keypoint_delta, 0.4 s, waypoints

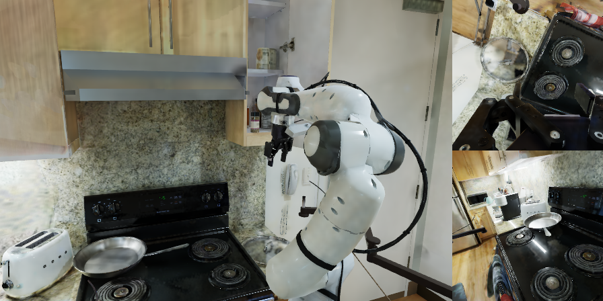R 206 260 1145, -7 98 18, -77 6 -64, 76. Camera 769, 0 18 98, 100 0 0

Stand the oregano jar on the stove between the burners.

R524415607423454568442447595
